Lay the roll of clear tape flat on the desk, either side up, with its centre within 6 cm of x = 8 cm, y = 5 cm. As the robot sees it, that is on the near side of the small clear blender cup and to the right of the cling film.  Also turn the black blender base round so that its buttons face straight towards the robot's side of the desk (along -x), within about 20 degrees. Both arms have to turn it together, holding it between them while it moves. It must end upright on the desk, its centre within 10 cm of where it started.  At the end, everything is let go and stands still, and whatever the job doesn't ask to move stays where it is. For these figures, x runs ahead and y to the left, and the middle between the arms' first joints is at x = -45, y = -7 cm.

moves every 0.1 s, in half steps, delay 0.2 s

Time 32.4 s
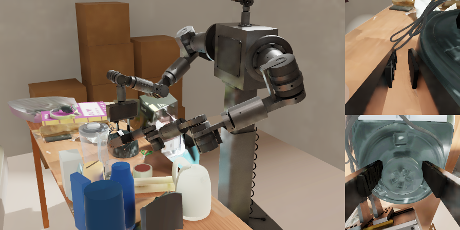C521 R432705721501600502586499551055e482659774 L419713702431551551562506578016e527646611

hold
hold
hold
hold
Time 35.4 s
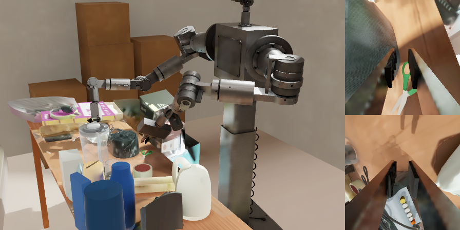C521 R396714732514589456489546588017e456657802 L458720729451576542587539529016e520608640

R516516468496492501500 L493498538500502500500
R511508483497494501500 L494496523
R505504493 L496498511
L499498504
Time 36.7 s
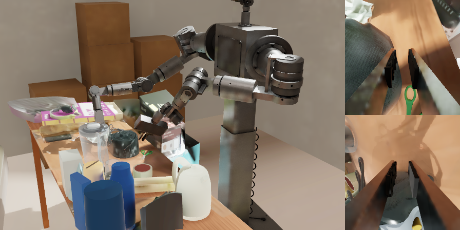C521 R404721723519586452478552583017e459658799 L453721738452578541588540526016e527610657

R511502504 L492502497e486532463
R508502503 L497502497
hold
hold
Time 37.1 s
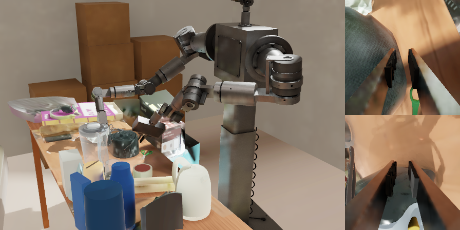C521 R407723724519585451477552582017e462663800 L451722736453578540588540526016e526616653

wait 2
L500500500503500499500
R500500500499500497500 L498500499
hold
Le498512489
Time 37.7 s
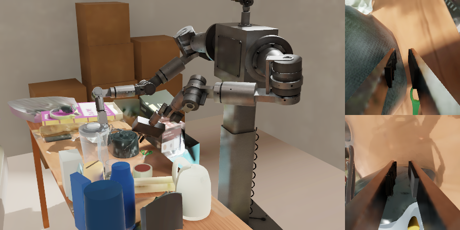C521 R407723724519585451478553582017e463663801 L451722736453578541588540526016e526617652

Le496512488
R502500501 L498500499
hold
hold
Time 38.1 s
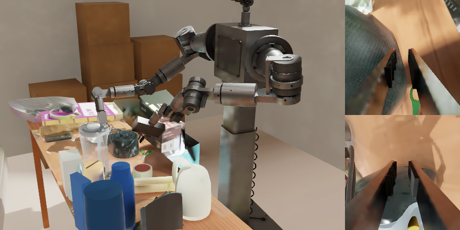C521 R407723724519585450478553582017e462663801 L451722736453578541588539526016e526618650

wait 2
R502498501 L498498499
L498496499
R501496503501504498500 L498496495498504499500
R500496506501506496500 L499496491497506501500e493508478
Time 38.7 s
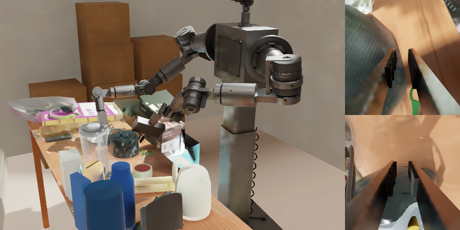C521 R407723724519585450478553582017e463663801 L451722736453578541588539526016e526618650

R498498510502508494500 L498496487495506502500e489508472
R500498513502510494500 L501498481492508504500
R502498513502512494500 L501496481490512503500
R501500515502512494500 L498498476490512505500
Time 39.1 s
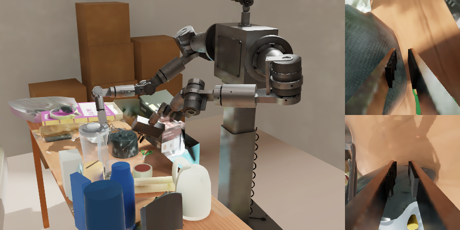C521 R407722726519585450484553584017e463664802 L452722734454579540589542519015e524618646

R501500515502512494500 L497498478490512505500e489504471
R503500514503512492500 L496498475490512503500e490512469
R505500515503512492500 L498500476492512504500
R504500512502514494500 L496498475490512505500
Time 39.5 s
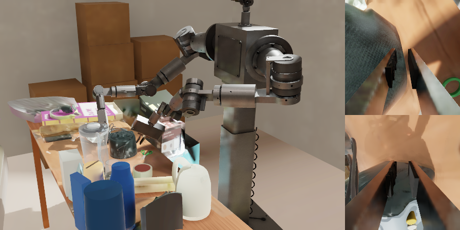C521 R407721729518585450493552585017e464666803 L452722729456581538589545508015e522617643

R507502511502514494500 L496498475490512505500
R509502512501512492500 L496498475490512505500e494504476
R509500512501512492500 L494498475490512505500e494508475
R507500511502512494500 L496500477490512503500
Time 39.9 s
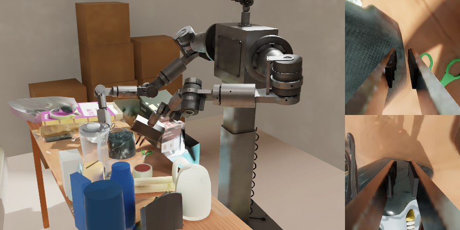C521 R408722732517585450504550586017e467669805 L452722724457583535588548496015e521616639

R507500509502512494500 L492498476490514503500
R509500510502512494500 L492496476490514505500
R512500509502512494500 L491498473490512505500
R512500507503512492500 L490498475490512503500e496508477
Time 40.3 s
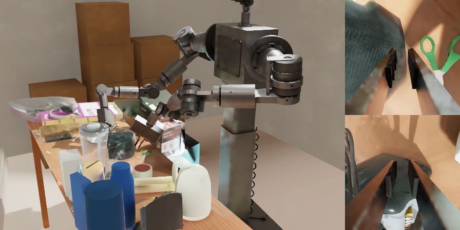C521 R409721734516585449515549586016e469671806 L451722719458584533585549483015e519616635

R512500507503512492500 L491498473490512505500e496510477
R512500507502512494500 L492498476490512505500
R513500505502512494500 L490496475490512503500
R513500505502512494500 L487496476490512503500
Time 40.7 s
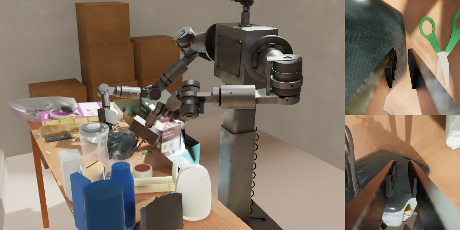C521 R412721736515585449526546585016e471673806 L449722713458586530582550471015e519616632

R514500503502512494500 L487498476490512505500
R516500504502512494500 L488498474492512505500e496504482
R516500502500512494500 L488496474490512505500e497506480
R516500502501512492500 L487498476490512503500
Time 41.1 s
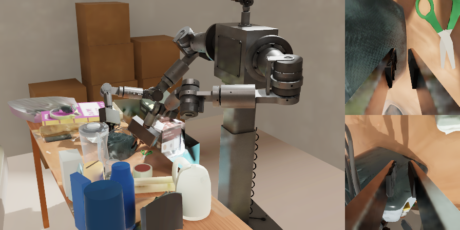C521 R414721737514585449536543583016e475676807 L447722708458587527577549459015e518614630

R517500500503512492500 L487498476490512503500
R517500500502512494500 L477498468487518506500
R518500498502512494500 L480496474490514505500
R518500496502512494500e517508493 L477494470490512505500e498506487
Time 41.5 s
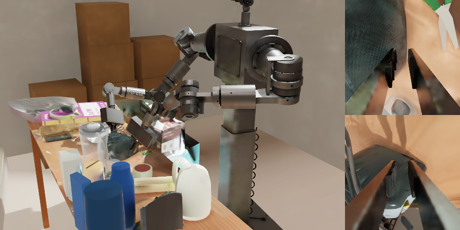C521 R418721737513585449546540579016e478678806 L445721703459588524571548448016e517615628

R521500495502512494500 L476496472490512505500
R528500493503514491500e525510490 L484498479490512503500
R531502490502514490500e526510488 L482496479490512505500
R537504486501512492500e532512488 L482496481490512505500
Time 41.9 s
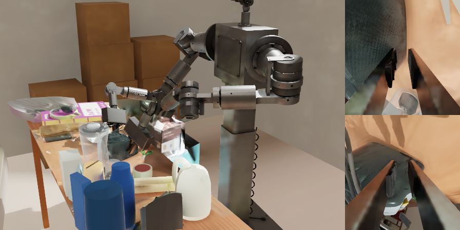C521 R420720737512586450554537575016e481679806 L441721697458588521564545437016e517615626

R538504484502514490500e533512484 L481496482490512505500
R555506471504524484500e549516475 L482498485490512503500
R534502483501514492500 L482498485490512503500
R562508465504522484500e550514473 L481496487492510504500
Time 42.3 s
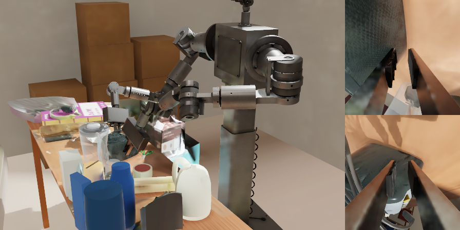C521 R421719738511586450561534572016e484680804 L437720693457589517556541428016e517615626

R500500500500500500500 L500500500500500500500
R500500500500500500500 L500500500500500500500
R515508488500506494500 L498498510
L510502508
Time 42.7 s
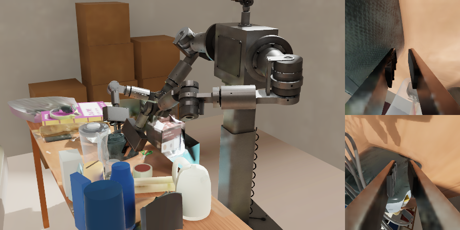C521 R423719738510586450566532568015e484680804 L436720690457589515551538423016e517615626

R486504503 L504500501
R486504503
R496500501e497498501
hold
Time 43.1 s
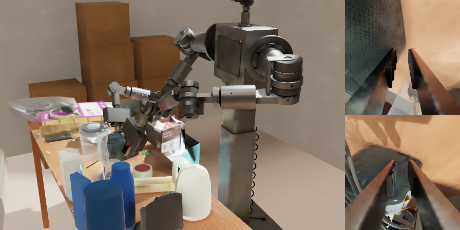C521 R423720737511586450568530567015e485680804 L436720691457589515551538423016e517615627

hold
R501502503503496499540 L500500500499500502540
R501504503503492497540 L500500500499500502540
R500500500500500500519 L500500500500500500520
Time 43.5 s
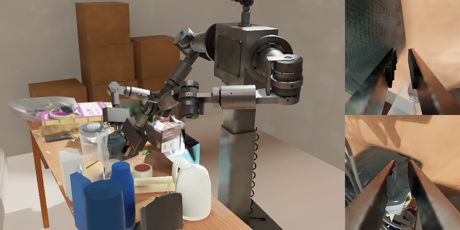C521 R422720738511586451568530567028e484680804 L436720690456589515551538423027e517615626

R500500500500500500505 L500500500500500500505
R494500511 L507504488500500500505
R497490497 L493496502
R497492497 L491496501
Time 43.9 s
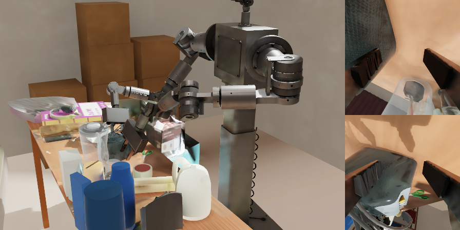C521 R421720740511587452568529567059e483680804 L437721688457589514552537423059e517614625

hold
L492500504e503508510
L492500505e503508510
hold
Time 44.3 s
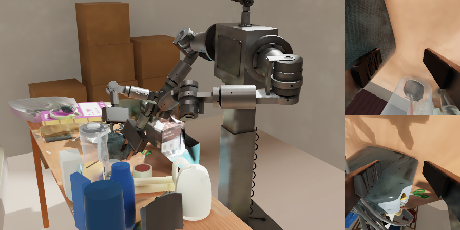C521 R421719740511587452568529567059e483680804 L437721688456589514552537423059e516614624

L500498500
hold
hold
hold
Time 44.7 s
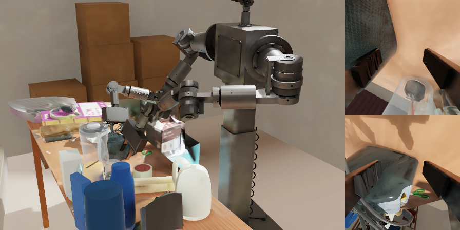C521 R421719740511587452568529567059e483680804 L437720688456589514552537423059e517614625

hold
R500500500500500500460 L500500500500500500460
R500500500500500500460 L500500500500500500460
R500500500500500500481 L500500500500500500481
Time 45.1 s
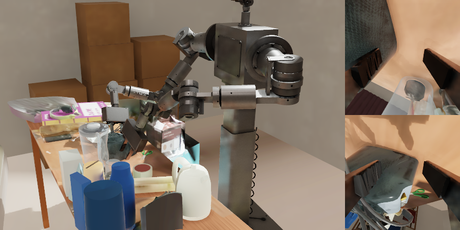C521 R421719740511587452568529567047e483680804 L437720688456589514552537423047e517614625

R500500500500500500493 L500500500500500500493
hold
hold
hold
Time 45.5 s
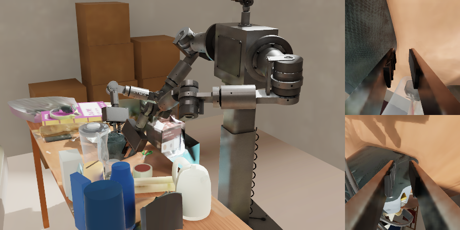C521 R421719740511587452568529567018e483680804 L437720688456589514552537423018e517614625

hold
R500502500503496499500 L499500502
R499504502505492498500 L499500504499500504500
R497504503508484496500 L498500510497498509500
R497508503512478496500 L497498514496496511500
R497508503515474495500 L498498516497498514500
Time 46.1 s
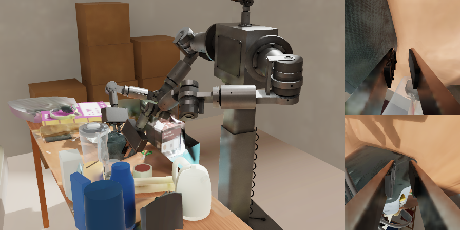C521 R421720740514588454565526571018e480678804 L436720689454588513551538423017e517614625

R496510505517470493500 L498498518497498514500
R494506504515472495500 L496500511497498508500e505518508
R497506503515472495500 L495502509e505520504
R501504498510482495500 L495502507
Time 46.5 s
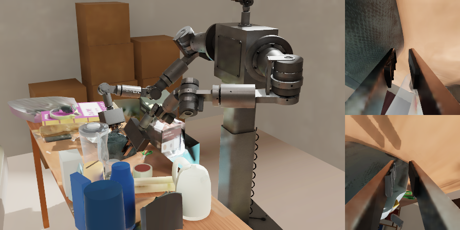C521 R421723741526591469550515585018e471670801 L435720692446583510549541423017e517613629

R505498493505492498500 L498500506
R504498495 L499500504499500502500
R503500497
hold
